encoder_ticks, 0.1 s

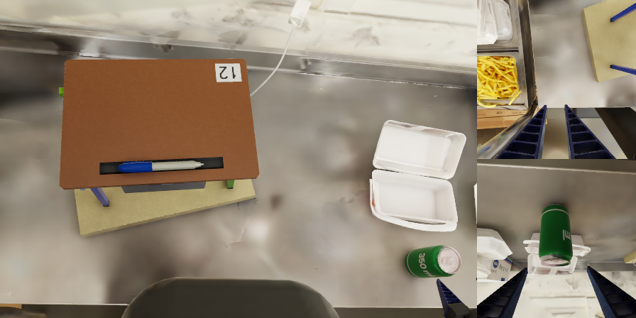R joints 36 -28 -65 -112 -92 78 40, 164 -535 144, 66 5 -75, -8 100 -1, 86. L joints -84 115 -59 -113 112 90 63, 299 387 308, 17 1 -99, 0 -100 -1, 27. Camera 142 10 878, 32 -13 -94, 1 -99 14
2463,1734,1309,777,1000,2931,2503,86,1089,3351,1378,759,3318,3069,2770,27

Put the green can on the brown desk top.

2453,1743,1304,792,1008,2929,2497,87,1089,3351,1378,759,3318,3069,2770,28
